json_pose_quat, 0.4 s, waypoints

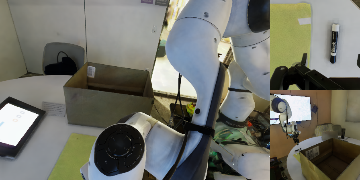R 473 404 127, 0 -2 -100, -10 100 -2, 87. Camera 467 527 628, 1 -86 -52, -98 -10 15
{"arm": {"position": [0.473, 0.404, 0.127], "rotation": [0.003, 0.049, -0.999, 0.010], "gripper": 0.087}}

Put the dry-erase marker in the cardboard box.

{"arm": {"position": [0.479, 0.421, 0.112], "rotation": [0.002, 0.036, -0.999, 0.001]}}
